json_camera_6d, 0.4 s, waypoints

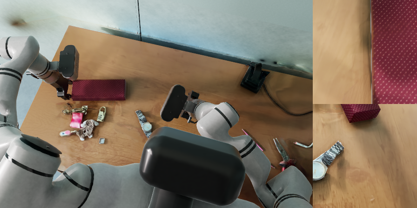R 94 -3 1014, -15 -12 98, 40 -92 -5, 29. L -298 -51 1078, 14 27 95, 0 96 -27, 45. Camera 1010, 0 -37 -93
{"right": {"position": [0.094, -0.003, 1.014], "rotation": [-0.905, -0.384, -0.184, 0.400, -0.915, -0.054], "gripper": 0.029}, "left": {"position": [-0.298, -0.051, 1.078], "rotation": [0.990, -0.044, -0.137, 0.005, 0.962, -0.273], "gripper": 0.045}}

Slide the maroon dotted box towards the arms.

{"right": {"position": [0.035, -0.010, 1.034], "rotation": [-0.971, -0.203, -0.131, 0.209, -0.977, -0.035], "gripper": 0.022}, "left": {"position": [-0.211, -0.060, 1.081], "rotation": [0.962, 0.107, -0.253, -0.160, 0.966, -0.203], "gripper": 0.045}}
